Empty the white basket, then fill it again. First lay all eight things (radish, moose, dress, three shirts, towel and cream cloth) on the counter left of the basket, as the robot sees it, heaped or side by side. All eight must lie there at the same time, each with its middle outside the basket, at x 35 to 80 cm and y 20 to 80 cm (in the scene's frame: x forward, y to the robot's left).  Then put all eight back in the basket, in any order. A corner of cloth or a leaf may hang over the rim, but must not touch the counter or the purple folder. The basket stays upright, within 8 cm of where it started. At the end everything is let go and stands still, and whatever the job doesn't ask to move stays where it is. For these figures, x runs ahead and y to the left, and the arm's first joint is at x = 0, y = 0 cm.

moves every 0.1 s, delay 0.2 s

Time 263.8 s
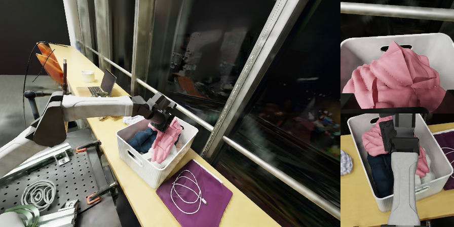C529 R517603383548560564579501439044

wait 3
R500507499
R500514499
R500521500
R499522500
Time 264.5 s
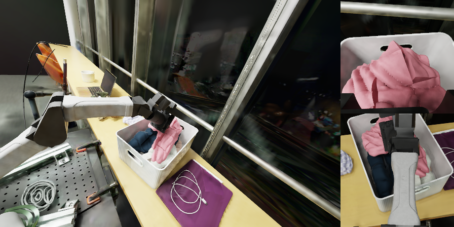C529 R517604383548560564579501439044

R503505502502500497515
R504494502503500496515
R502491501503500496515
R501491501503500497500
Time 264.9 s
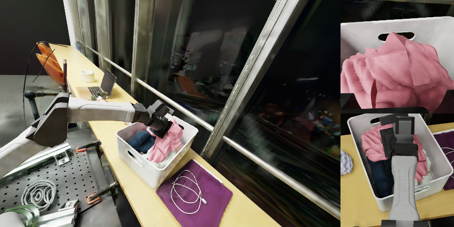C529 R517613382546563563579502439049

R500490501502500497500
R500487501502500497500
R499487501502500497500
R500472500503500497500
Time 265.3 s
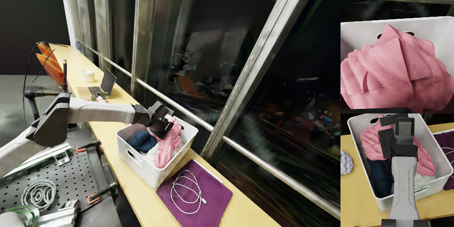C529 R517614383547562563579502439058

R501457501503500497500
R501436501507500494500
R502417503511500491500
R497414503513500490500
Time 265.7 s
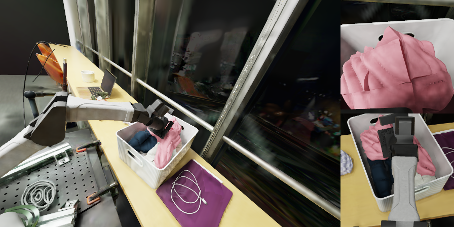C529 R517610382547561563579501439058

R495411504515499490500
R484429511511499493500
R474447519507498496500
R466467525503498499500
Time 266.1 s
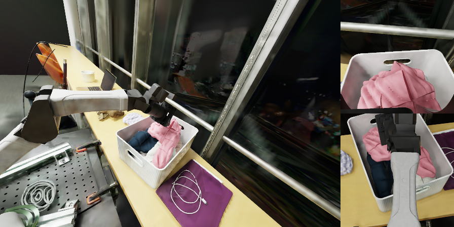C529 R517589384553550569579500439058

R460484530500498502500
R458494530497498503500
R460499525495500504500
R474500513496502504500
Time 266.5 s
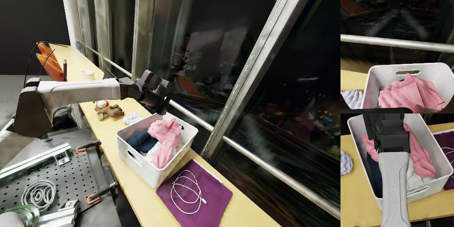C529 R508580392551546572581500442058

R476502510496503504505
R474502513496502503505
R470504517495502503500
R476502512496502502500
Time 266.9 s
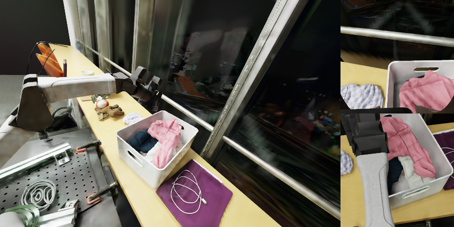C529 R497582400547551572583501444061

R473507516496501503500
R474511516496501503500
R472517518494501504500
R481516511495502504500
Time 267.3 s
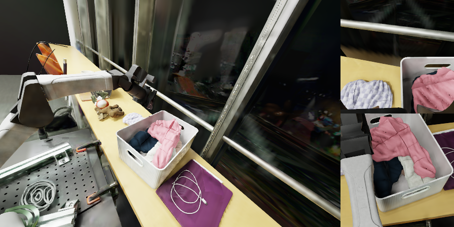C529 R488584407545555570584501445063

R479524513494501504500
R479530516494501505500
R477538518492501505500
R482538514492501505500
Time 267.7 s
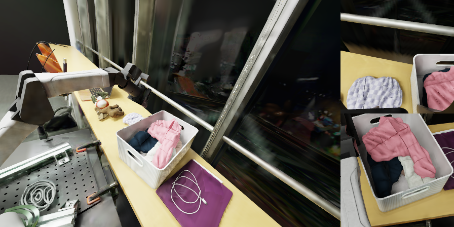C529 R480586411543558569584501446063

R480543515492501506505
R481541514492501505505
R482539514493501504500
R483538513493501504500
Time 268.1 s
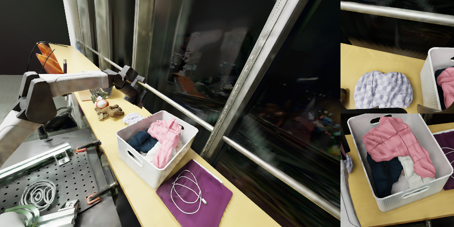C529 R473593417540563566585501448066

R489532509494501504500
R491529507495502503500
R493525506496502503500
R493522506497502502500
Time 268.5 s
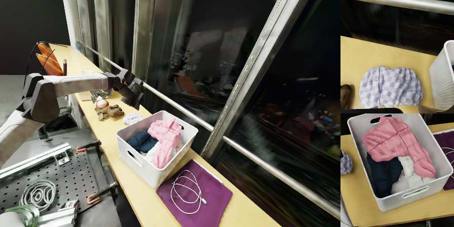C529 R467600421538566564586501449067

R495523506496501502500
R494524507496501502500
R494523508497501502500
R494519507497501502500
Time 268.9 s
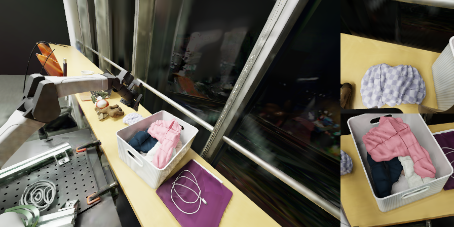C529 R465603422538568563585501448067

R495516507
R497515506
R498513505
R500511504
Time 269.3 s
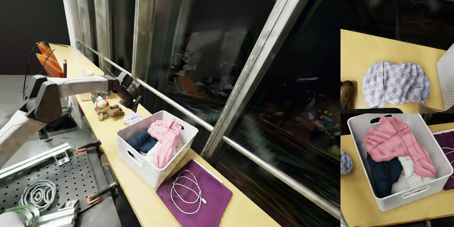C529 R463606423537570562586501448067

R501510504
R501510503
R501510503
R500509503
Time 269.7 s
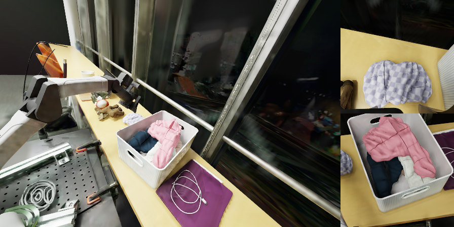C529 R463607423537570561585501448067

R500505503
hold
R500497500
R500497499
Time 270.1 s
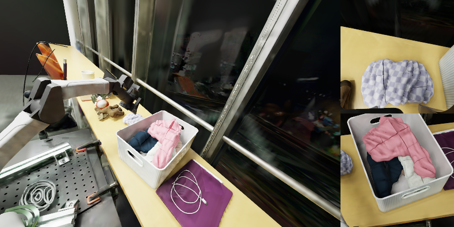C529 R463610424537571560585501447067

R500498499
R500498499
R500498499
R500498499
R500498499
R500498499
hold
R504511506502498498500
R509523514505497497500
R509523514505497497500
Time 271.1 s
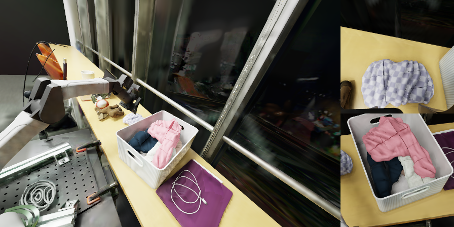C529 R463610424537571560585501447067

R511526520507496496500
R514528527509494495500
R515539530509493494500
R514549526506494496500
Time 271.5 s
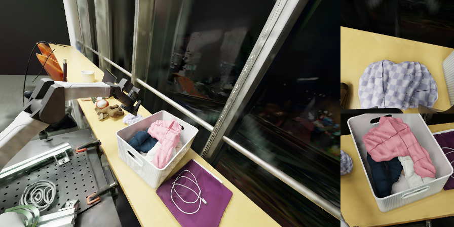C529 R464615427538568563585501448067

R513550521504495497500
R512544518504496498500
R512535518504496498500
R513527518505497497500
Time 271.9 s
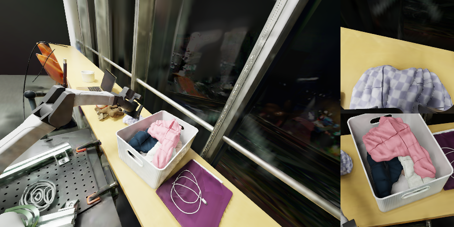C529 R467628434537564567587500451067

R514523518505497497500
R512515514505498497500
R510511511504498498500
R507507507503498498460
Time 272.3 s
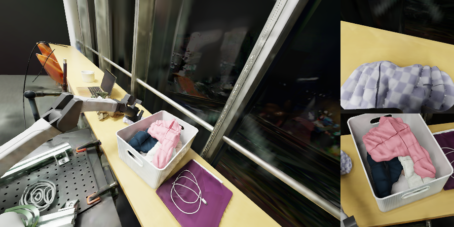C529 R469638437537563568588500452067

R507505505503498498460
R506504504503498499460
R506505504502498499460
R506505504502498499460
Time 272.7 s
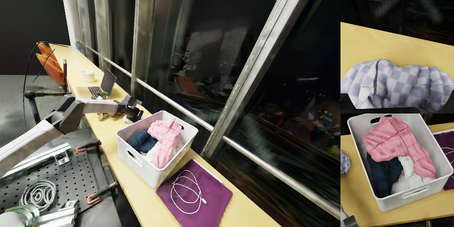C529 R469639439537562569588501452051

R506504504502498499460
R504491500
R502478497502499499490
R500458494
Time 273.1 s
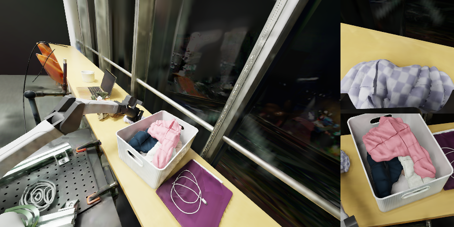C529 R470639440537561570588501453051

R498439492503500498490
R498426490504500497490
R497417491505500497490
R498431494505500497490
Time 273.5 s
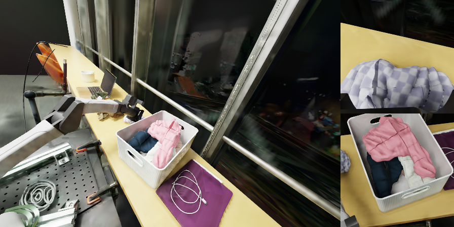C529 R470636438536562570589501454051

R498451495504500498490
R498468496
R498475496
R498475496
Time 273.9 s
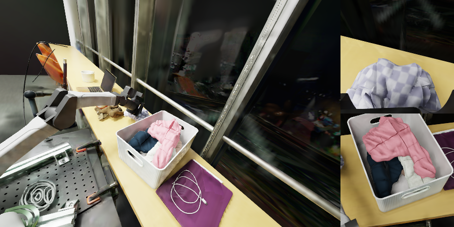C529 R470623438537558572589501454051

R499474497
R499474498
R500476499503500498490
R500483500
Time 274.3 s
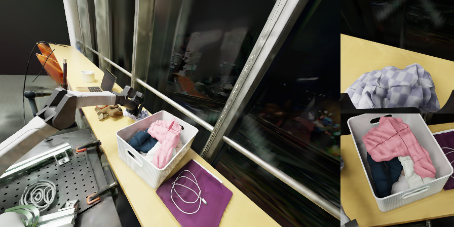C529 R469622437537559572589501454051

R500496500
R500508500
R500515499
R500513500
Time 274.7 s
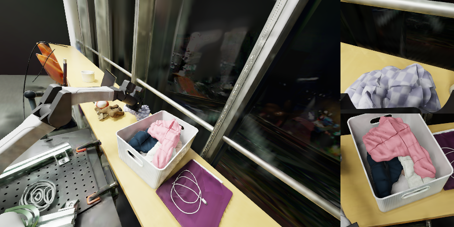C529 R469613437538555574589501454051

R500512500
R501506502
R501506502
R501506502
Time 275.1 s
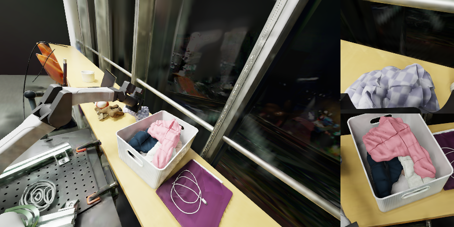C529 R469615437538557573589501454051

R501506502
R501506502
R501506501
R501505501
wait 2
